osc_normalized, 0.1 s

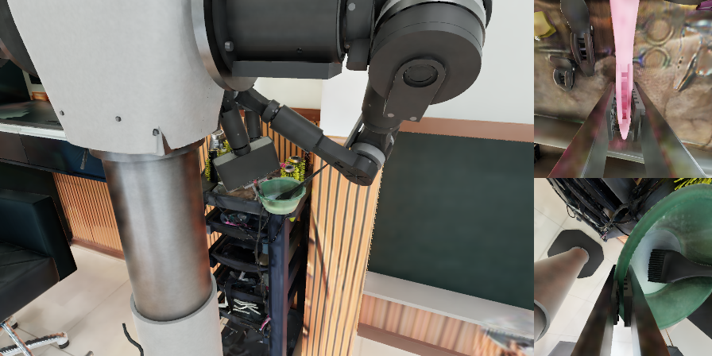R 248 -95 104, 27 -18 -95, 61 -72 32, 4. L 511 20 22, 0 -12 -99, -100 0 0, 12. Camera -393 -384 462, 85 35 -40, 38 -92 -1

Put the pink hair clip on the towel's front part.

[0.000, 0.000, 0.000, 0.000, 0.000, 0.000, 1.00, -0.004, 0.000, 0.037, 0.000, 0.000, 0.000, 1.00]
